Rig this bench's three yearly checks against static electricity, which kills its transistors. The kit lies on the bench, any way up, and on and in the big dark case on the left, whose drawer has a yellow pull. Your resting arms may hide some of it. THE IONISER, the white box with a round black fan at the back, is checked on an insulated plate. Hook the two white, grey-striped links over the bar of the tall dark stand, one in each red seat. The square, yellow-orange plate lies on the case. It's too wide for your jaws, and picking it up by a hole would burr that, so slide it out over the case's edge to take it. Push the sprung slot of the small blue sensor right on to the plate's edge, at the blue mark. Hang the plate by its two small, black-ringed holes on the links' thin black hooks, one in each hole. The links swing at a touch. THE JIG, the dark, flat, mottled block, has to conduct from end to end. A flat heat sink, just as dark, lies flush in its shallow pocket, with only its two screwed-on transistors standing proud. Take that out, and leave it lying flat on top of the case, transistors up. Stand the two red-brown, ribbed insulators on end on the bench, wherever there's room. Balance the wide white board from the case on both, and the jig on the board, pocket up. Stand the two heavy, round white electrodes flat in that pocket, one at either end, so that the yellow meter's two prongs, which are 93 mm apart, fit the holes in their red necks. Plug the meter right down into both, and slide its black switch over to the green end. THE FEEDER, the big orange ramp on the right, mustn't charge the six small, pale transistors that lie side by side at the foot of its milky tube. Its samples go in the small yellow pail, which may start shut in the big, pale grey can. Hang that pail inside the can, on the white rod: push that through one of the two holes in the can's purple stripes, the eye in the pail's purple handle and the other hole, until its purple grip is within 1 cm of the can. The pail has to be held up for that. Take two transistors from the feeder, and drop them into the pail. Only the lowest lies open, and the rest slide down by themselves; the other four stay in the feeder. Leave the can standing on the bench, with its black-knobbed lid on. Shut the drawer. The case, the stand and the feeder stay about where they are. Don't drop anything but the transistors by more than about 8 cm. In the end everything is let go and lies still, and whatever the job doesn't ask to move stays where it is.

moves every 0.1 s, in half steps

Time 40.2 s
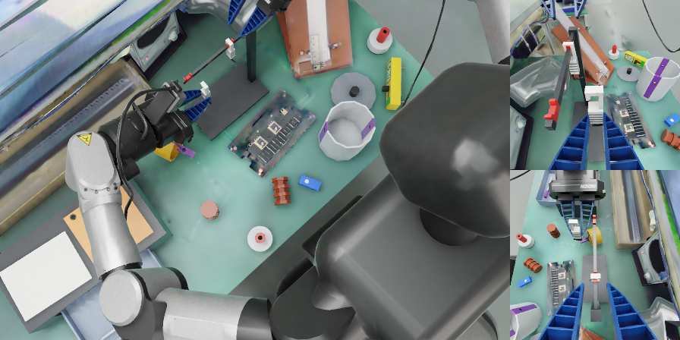C579 R495720361453577457432500574029e588663366 L480739335568544559566500425016e463694237

L500496516506496495490
L498498504
L494498500
L494498500
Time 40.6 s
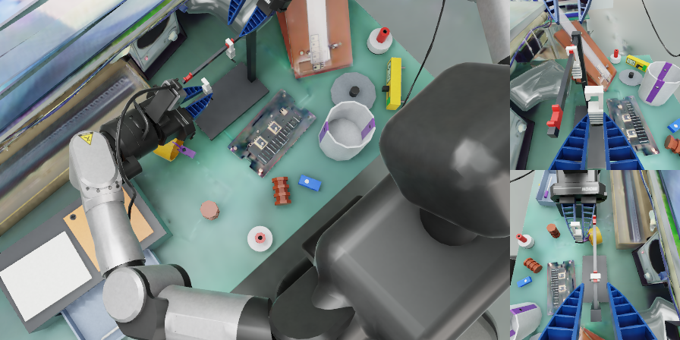C579 R495720361453577457432500574029e588663366 L480739336568542560567500425016e464695238

L494498500
L494498500
L496500501
hold
hold
